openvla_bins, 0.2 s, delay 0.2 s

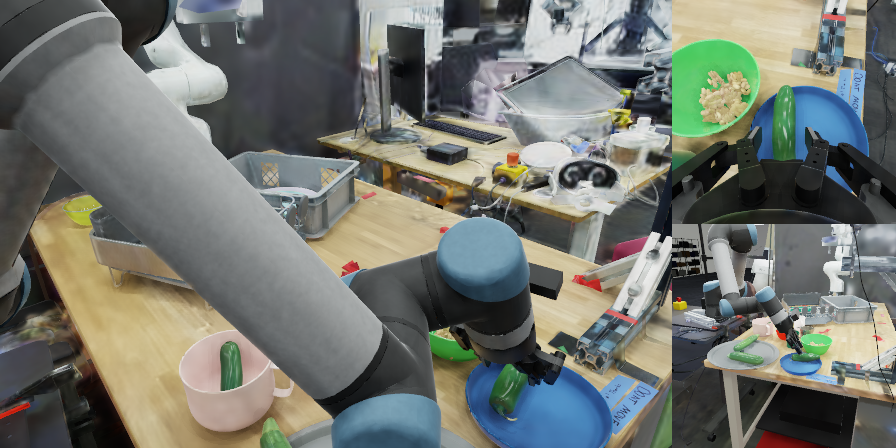R 236 193 626, 37 57 73, 78 23 -57, 54. Camera 521, -5 -90 -42

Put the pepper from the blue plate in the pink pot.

128 135 132 128 128 128 162
